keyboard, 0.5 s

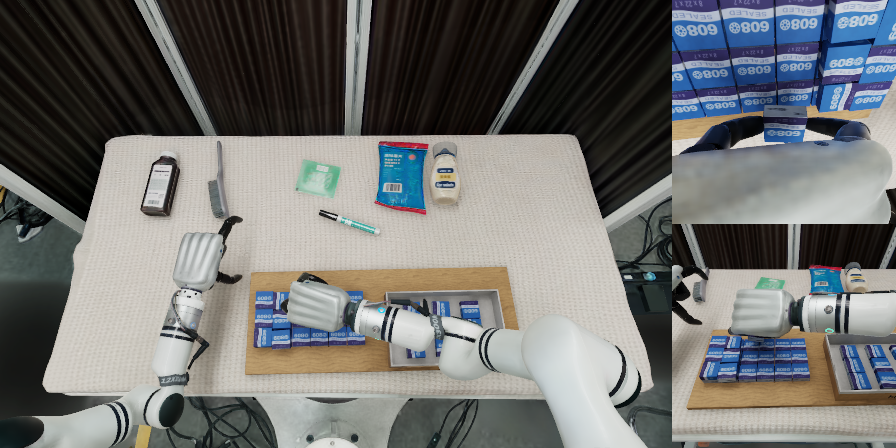R -52 805 188, -15 92 36, -99 -15 -3, 33, tips -3 97 119, -14 128 140, -19 78 87, -34 80 74, -52 78 70. L -196 783 283, 56 72 41, 5 -52 85, 105, tips 9 67 142, 20 161 140, 24 79 86, 38 78 74, 53 77 64. Camera 873, 0 92 40, 100 0 0

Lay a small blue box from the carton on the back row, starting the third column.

R> f22 w1 x22
